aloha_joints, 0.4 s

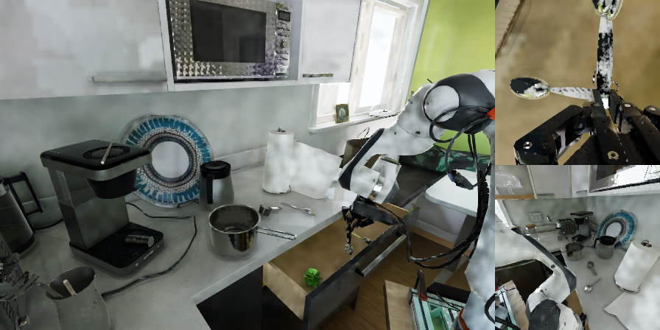R joints -41 14 -12 -141 46 164 -12, 293 -425 -70, 25 -10 -96, 97 9 24, 14. Camera 327 536 547, 40 -85 -36, -91 -42 0
[-0.713, 0.244, -0.214, -2.468, 0.807, 2.861, -0.203, 0.16]

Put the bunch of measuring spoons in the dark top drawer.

[-0.725, 0.291, -0.099, -2.526, 0.928, 2.992, -0.356, 0.00]
